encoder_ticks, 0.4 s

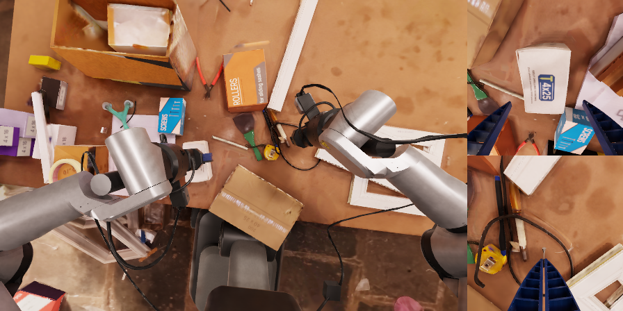R joints -66 -38 66 -73 113 -74 111, 428 -141 73, 7 1 -100, 48 -88 2, 2. L joints -52 66 -62 -114 -111 -73 19, 319 205 117, 1 -7 -100, -22 97 -7, 102. Camera 356 73 728, -3 0 -100, 8 -100 0
1303,1620,2802,1221,3335,1204,3307,2,1460,2801,1342,756,785,1219,2259,102

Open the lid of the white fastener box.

1303,1620,2802,1221,3335,1204,3307,0,1500,2799,1313,703,717,1240,2201,102
